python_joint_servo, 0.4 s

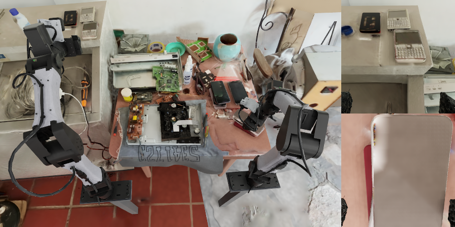R joints -19 87 51 -49 -14 -65, 260 -355 49, 16 20 -97, 73 -69 -2, 93. L joints 14 95 101 -28 13 5, 494 394 381, 93 -1 -36, 0 -100 1, 80. Camera -189 33 895, 53 -2 -85, -7 -100 -2
right.servo_j([-0.325, 1.519, 0.894, -0.858, -0.240, -1.131])
right.gripper.move(0.093)
left.servo_j([0.243, 1.653, 1.768, -0.494, 0.227, 0.083])
left.gripper.move(0.080)

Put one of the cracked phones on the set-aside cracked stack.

right.servo_j([-0.322, 1.547, 0.889, -0.806, -0.237, -1.128])
right.gripper.move(0.094)
left.gripper.move(0.081)
